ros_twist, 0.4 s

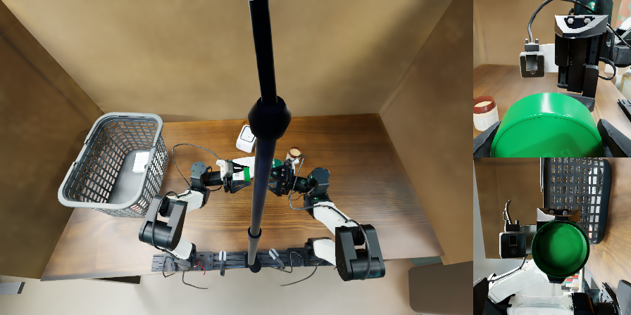R 255 -75 234, 27 96 0, 0 0 -100, 102. L 273 2 228, 4 -100 3, -100 -4 1, 66. Camera -124 41 993, 53 0 -85, -3 -100 -2

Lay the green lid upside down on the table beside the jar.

right_twist: {linear: {x: -0.001, y: 0.002, z: -0.002}, angular: {x: 0.00, y: 0.00, z: -0.01}}
right_gripper: {position: 0.102}
left_twist: {linear: {x: 0.000, y: 0.000, z: 0.000}, angular: {x: 0.00, y: 0.00, z: 0.00}}
left_gripper: {position: 0.025}
